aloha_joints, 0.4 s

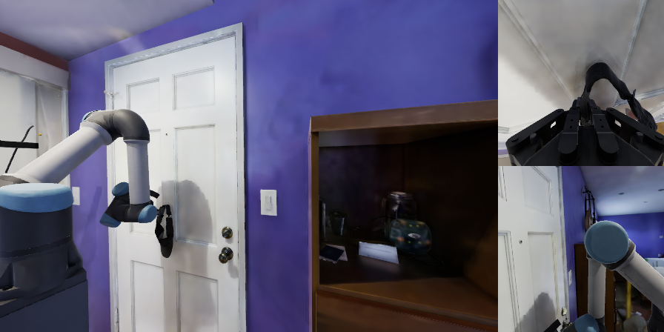R joints -156 -44 131 -227 -97 21, 482 330 -5, 73 19 -65, 8 -98 -20, 9. Camera -64 -657 293, 84 55 -1, 54 -84 -1
[-2.718, -0.766, 2.291, -3.954, -1.699, 0.371, 0.11]

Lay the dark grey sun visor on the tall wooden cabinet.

[-2.714, -0.831, 2.329, -3.928, -1.702, 0.373, 0.00]
